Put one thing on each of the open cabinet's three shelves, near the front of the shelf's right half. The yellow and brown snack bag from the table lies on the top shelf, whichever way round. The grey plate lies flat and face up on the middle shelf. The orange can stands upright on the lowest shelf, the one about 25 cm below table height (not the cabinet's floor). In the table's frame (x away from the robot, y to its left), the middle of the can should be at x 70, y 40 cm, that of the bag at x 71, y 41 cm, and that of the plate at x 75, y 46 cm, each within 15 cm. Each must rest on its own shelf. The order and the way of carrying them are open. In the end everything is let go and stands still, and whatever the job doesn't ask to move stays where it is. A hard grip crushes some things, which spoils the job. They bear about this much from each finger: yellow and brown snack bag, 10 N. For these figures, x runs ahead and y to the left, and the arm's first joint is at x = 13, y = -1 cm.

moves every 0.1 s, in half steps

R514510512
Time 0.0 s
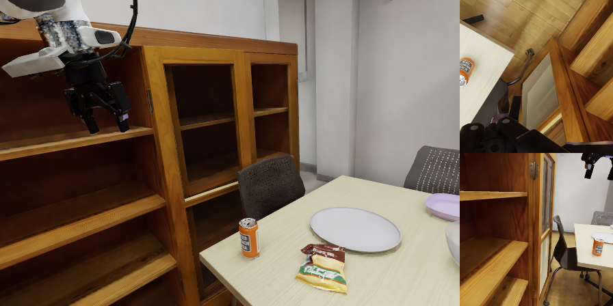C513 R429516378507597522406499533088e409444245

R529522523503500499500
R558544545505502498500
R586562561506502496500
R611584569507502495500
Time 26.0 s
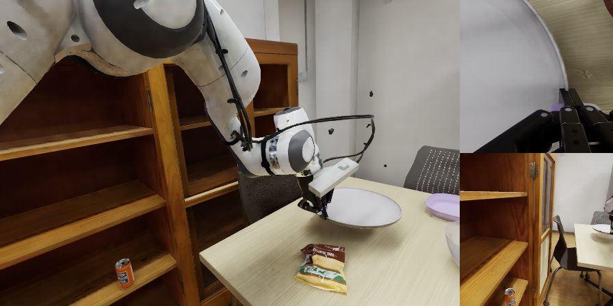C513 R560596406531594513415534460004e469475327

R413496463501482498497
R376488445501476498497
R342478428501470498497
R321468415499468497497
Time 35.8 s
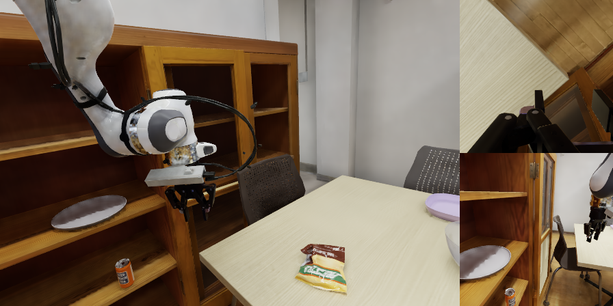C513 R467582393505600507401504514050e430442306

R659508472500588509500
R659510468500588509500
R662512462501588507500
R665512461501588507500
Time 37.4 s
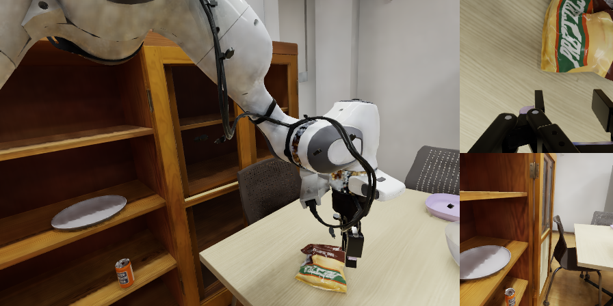C513 R558598362499600499531501595050e467468323

R565540530501526498500
R542518532503514499500
R525502530503506499500
R516492526
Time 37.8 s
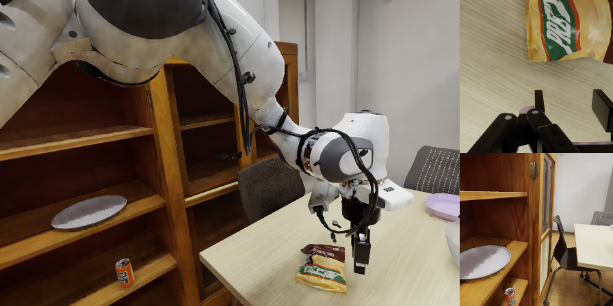C513 R564604364498600498541502591050e471476326

R514490521
R513492518
R511496514
R506502510
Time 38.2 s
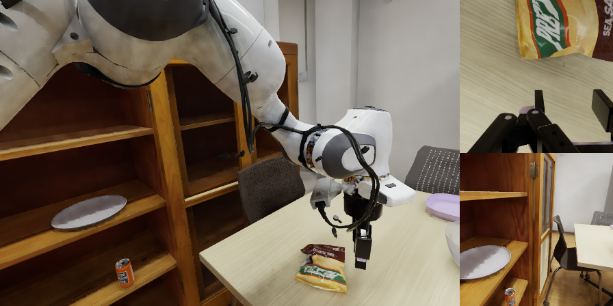C513 R566602366499600500542501591050e471477326

R501504507
R498504504
hold
hold
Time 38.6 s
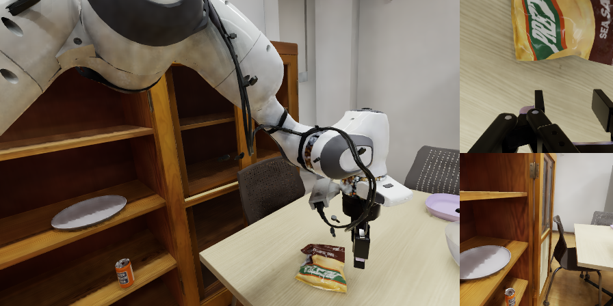C513 R566603367499600499542501591050e471478327

R502498496
R502498496
hold
hold
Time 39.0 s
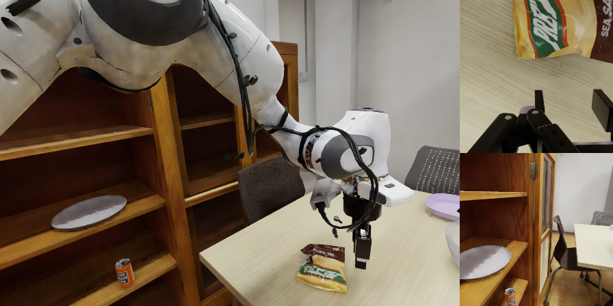C513 R566603366499600499541501591050e471478327

hold
R497520501
R497540501
R497560501
R500576504
R502572510
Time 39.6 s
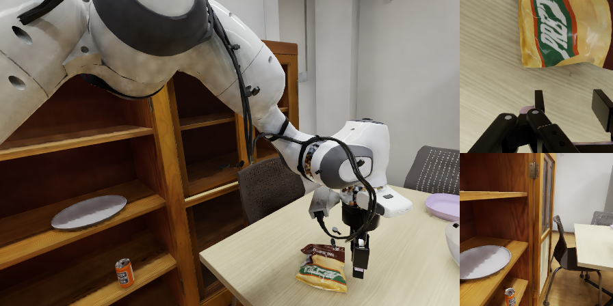C513 R564610365497600498541503591050e472481328

R502564514504500496500
R496546518504502496500
R489530521504502496500
R471514528504506496500
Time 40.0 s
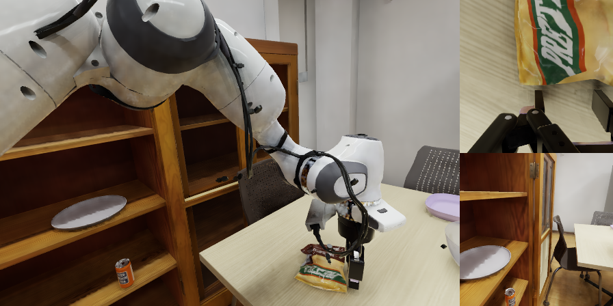C513 R562617367497600498541503591050e473485330

R450506533504512496500
R430504537503514495500
R411500539503516495500
R402494540502512496500
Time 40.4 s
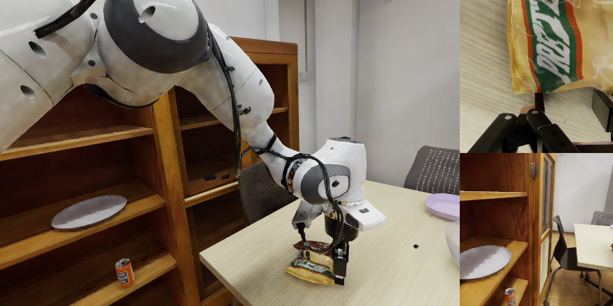C513 R555618373498600499544502590050e469484333

R396492538502510496500
R396492538502508496500
R399492537502506496500
R408492532501502498500
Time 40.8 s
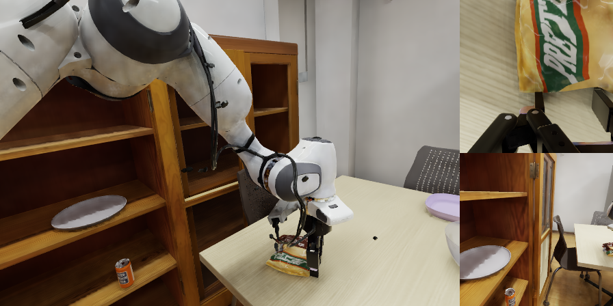C513 R543618380498600499545502589050e463480336

R417492528
R442492513
R462492504
R478492496502504496500
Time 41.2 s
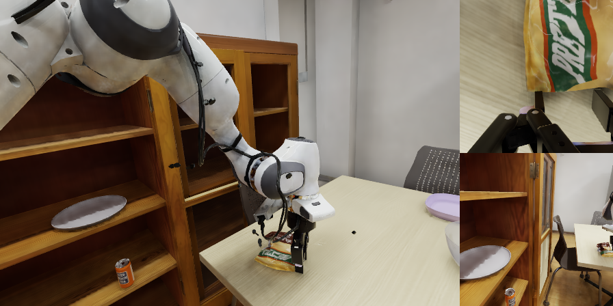C513 R536618383497600499544502590050e459478337

R486492493504504497500
R487492494504504497500
R487492496504504497500
R487492496
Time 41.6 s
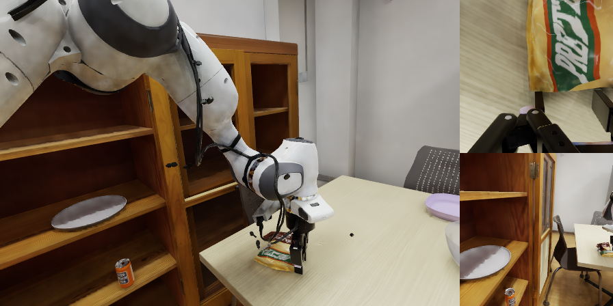C513 R535618383498600499544501590050e459477337

R490492497
R495494497
R501496498
R504500497
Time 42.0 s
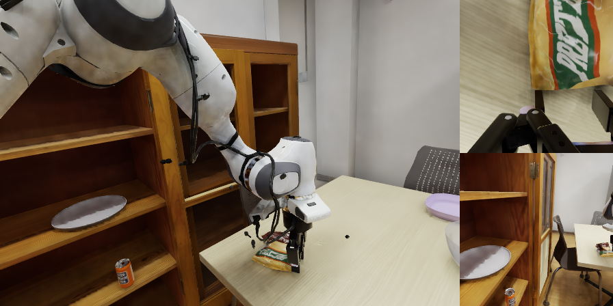C513 R534617382498600501546500589050e459475335

R505502498
R503504499
R503504499
R502504501
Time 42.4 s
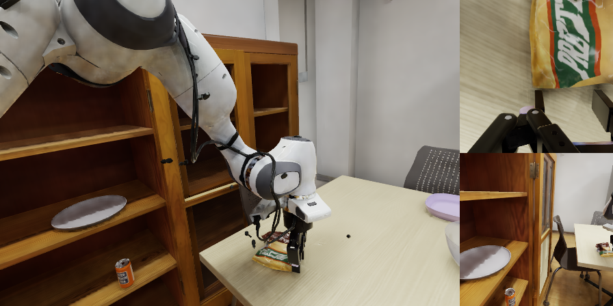C513 R534617382498600501545500589050e459475335

R504504502
R504504502
R504504502
R504504502
R513504511
R522504518
R517504533498496499500
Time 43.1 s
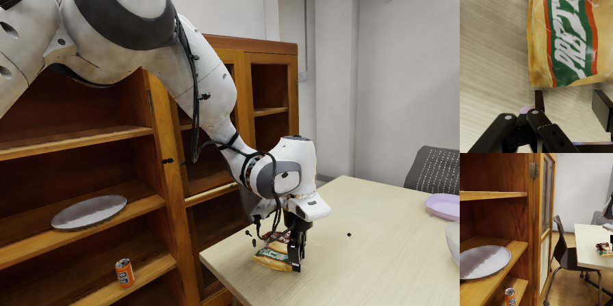C513 R535616383499600501545500589050e459475335

R506506541498494499500
R481508551497482501500
R459508555496470503500
R440508557496462503500
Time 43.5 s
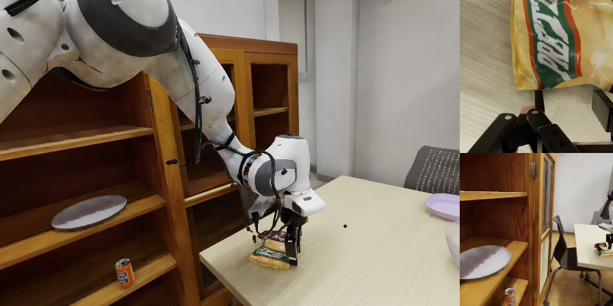C513 R532617390500600501538499592050e458476337

R429506556498456504500
R423504551499454502500
R422502544499454502500
R420498534497454501500
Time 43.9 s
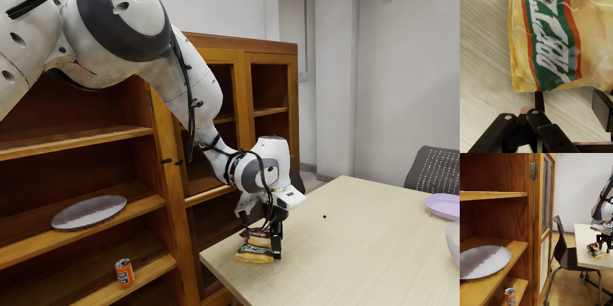C513 R521618399499600500519500598050e455476339

R416496525498456499500
R411494518500456500500
R407492512500458500500
R403492503500458500500
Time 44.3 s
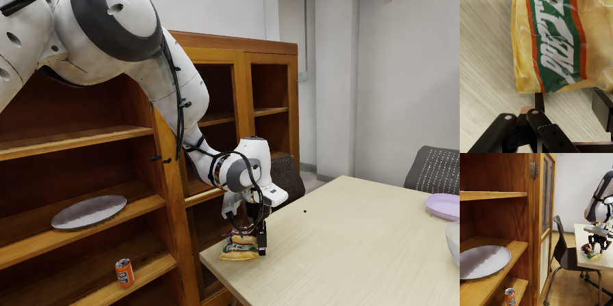C513 R509618404499600500499500600050e451475340

R403492498499458502500
R414492493500462500500
R427492490500466500500
R452492485500476500500
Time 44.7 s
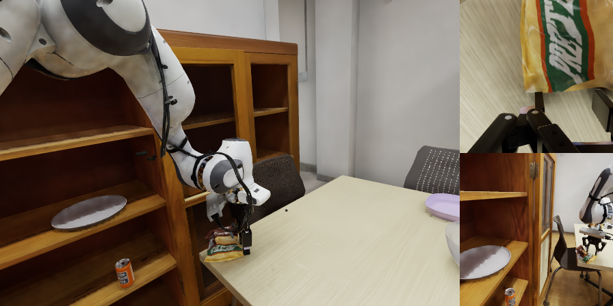C513 R497618406499600500483500599050e447472340

R475490483500484500500
R488490483500490500500
R496492485500492500500
R497492487500494500500
